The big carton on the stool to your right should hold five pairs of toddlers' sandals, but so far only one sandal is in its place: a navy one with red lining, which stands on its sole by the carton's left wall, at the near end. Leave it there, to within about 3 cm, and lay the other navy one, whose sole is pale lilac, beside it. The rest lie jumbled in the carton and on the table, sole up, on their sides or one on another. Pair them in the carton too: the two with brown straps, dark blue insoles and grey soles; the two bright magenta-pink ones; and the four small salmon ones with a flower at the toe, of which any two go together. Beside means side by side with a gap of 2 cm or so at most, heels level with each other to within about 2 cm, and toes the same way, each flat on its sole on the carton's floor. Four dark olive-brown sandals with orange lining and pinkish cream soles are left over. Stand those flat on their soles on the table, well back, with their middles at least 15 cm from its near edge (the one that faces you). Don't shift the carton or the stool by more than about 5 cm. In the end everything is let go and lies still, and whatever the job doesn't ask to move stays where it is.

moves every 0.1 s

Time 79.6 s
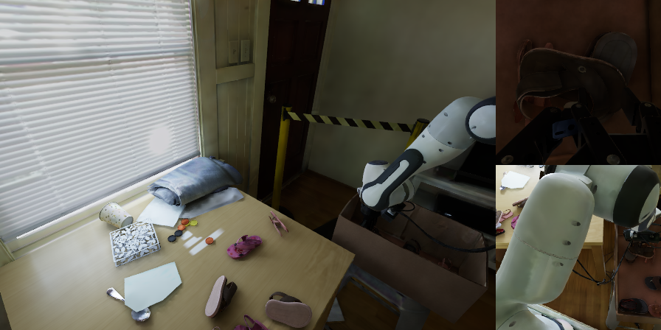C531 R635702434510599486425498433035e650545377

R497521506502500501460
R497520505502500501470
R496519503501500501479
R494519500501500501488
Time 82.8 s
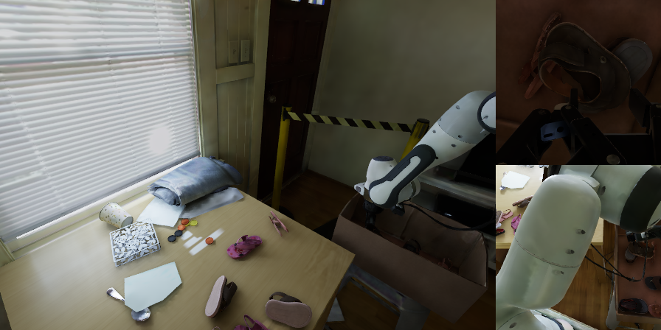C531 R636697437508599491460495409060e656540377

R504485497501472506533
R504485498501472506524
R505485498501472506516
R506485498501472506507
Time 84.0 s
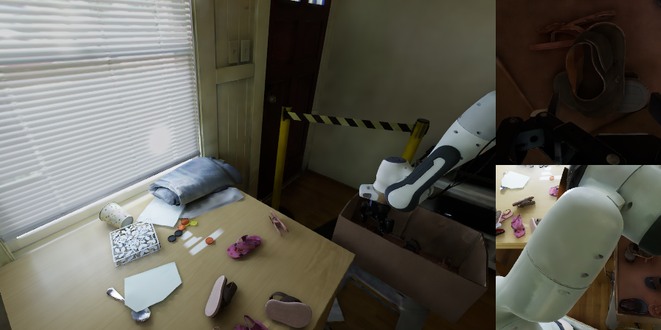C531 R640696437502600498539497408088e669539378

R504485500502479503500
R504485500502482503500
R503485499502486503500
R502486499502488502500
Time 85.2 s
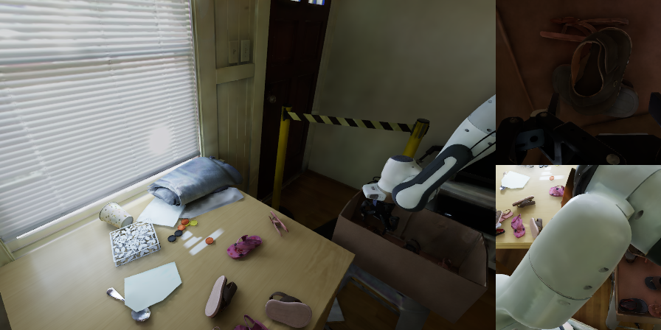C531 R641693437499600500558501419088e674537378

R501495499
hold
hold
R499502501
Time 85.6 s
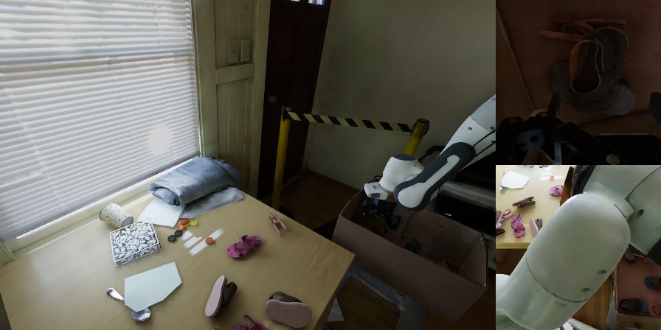C531 R641692437499600500559501419088e675535377

R499502502
R499502502
R499502502
R499502502
R499502502
R499502502
R499502502
R499502502
R499502502
R499502502
R499502502
R499502501
R499502500
R500502500
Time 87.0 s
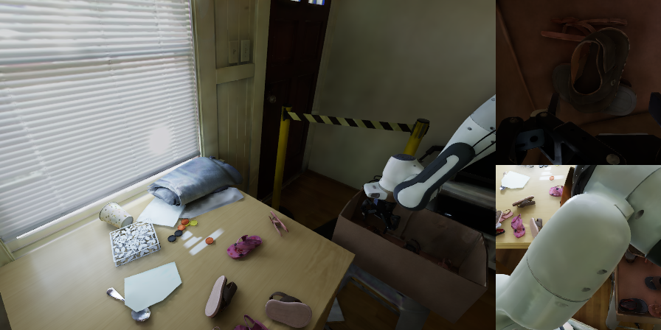C531 R641692437499600500559501419088e675536377

hold
hold
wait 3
R500508500499502501500
R500517500498504502500
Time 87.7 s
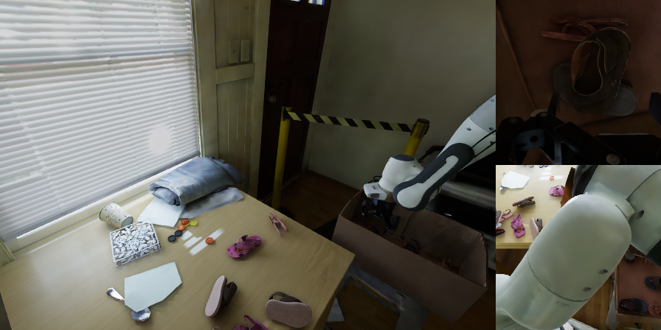C531 R641693437499600500559501419088e675537378

R500527500496506503500
R501533500495508504500
R501534500496507504500
R500531500497505503500
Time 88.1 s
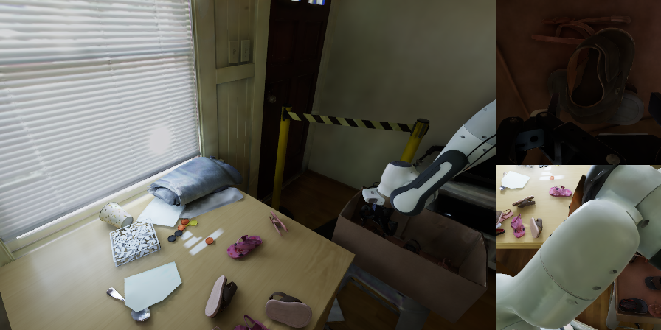C531 R642701437497600497555499416088e676543380

R498528501498503503500
R497524502499503502500
R497517503
R498514503
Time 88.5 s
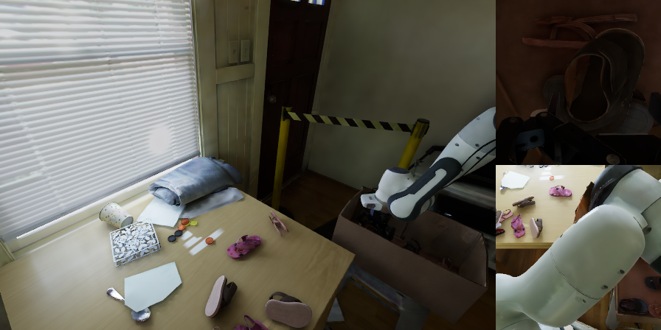C531 R641708436496600496554499416088e676550382

R499512502
R499512502
R499512501
R500509502
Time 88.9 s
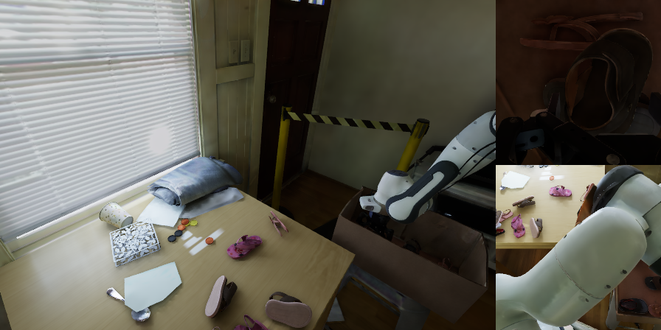C531 R641711436495600496553499415088e676553383

R500509502
R501509502
R501509502
R501507501
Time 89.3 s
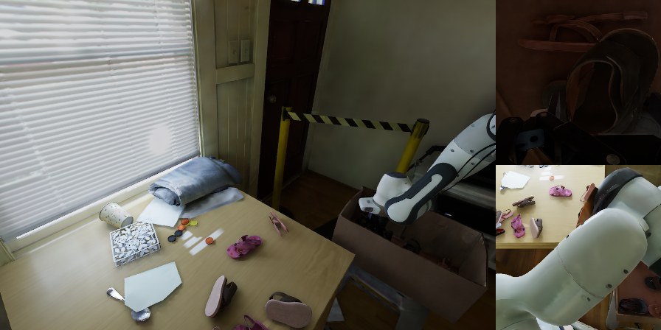C531 R640713436495600496553499415088e676555383

R501505501
R502503501
R502501502
R502501502
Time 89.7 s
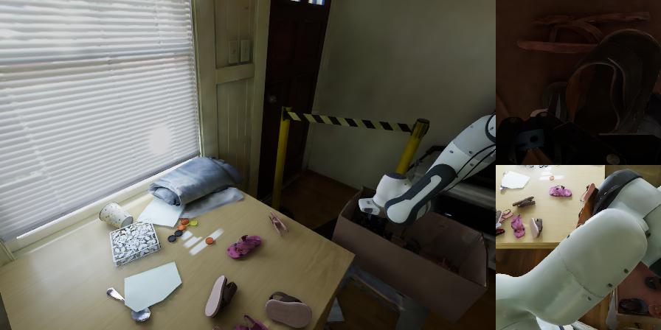C531 R640714437495600496553499415088e675555383

hold
R500501500500500500460
R500500499500500500460
R500500499500500500460
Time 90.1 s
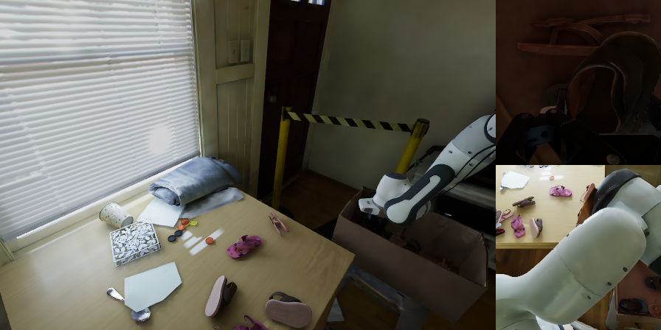C531 R641714437495600496553499415073e675555383

R500500499500500500460
R501500499500500500460
R501500498500499500460
R501500499500499500460
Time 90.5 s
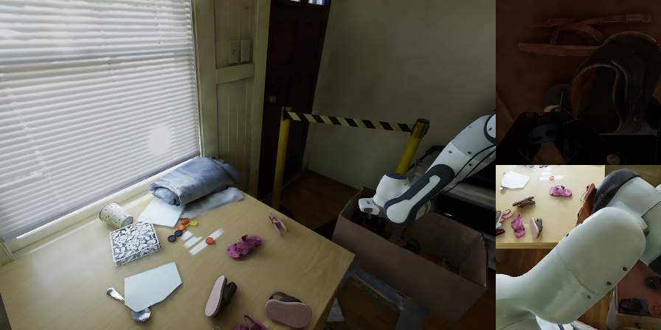C531 R641714437495600497552500415070e675555383

hold
hold
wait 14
R500489499
R500479499
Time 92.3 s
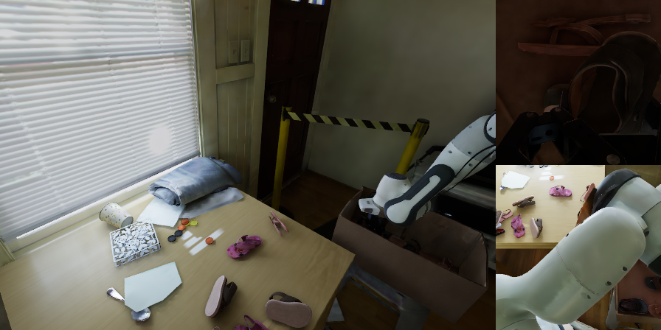C531 R641714437495600497553500415070e675555383

R501461499
R501445500
R500435501499506500490
R500432499499511499490
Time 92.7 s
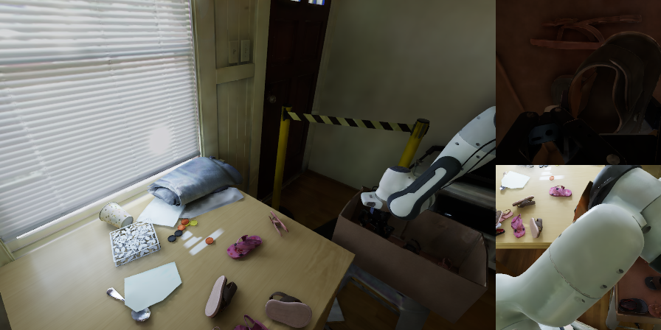C531 R641704438494600498552501414070e676547381

R501431496498519498490
R501431494497524497490
R499428492497527497490
R498425492497529497490
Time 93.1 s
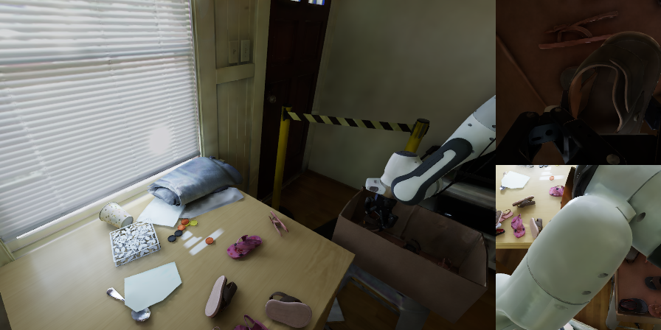C531 R641688439495600499532500405070e675533376

R492425490498529496490
R487427487498529496490
R476434482499529496490
R467440479499530496490
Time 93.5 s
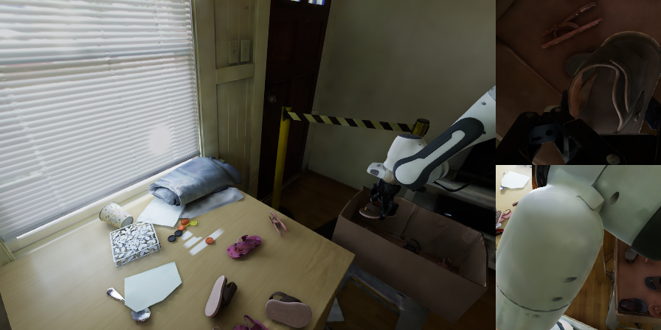C531 R637671437497600500505500400070e672520368

R463452477499530496490
R463461478499530496490
R464469479499530496490
R463473479500530496490
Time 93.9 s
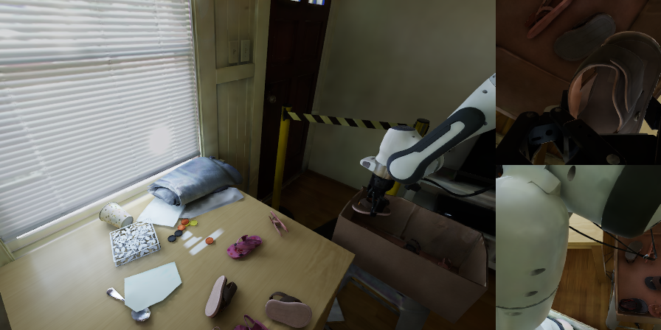C531 R625662431498600500477500403070e664513361

R461477480500529496490
R459479480500528496490
R467482484500522497490
R467484484500521497490
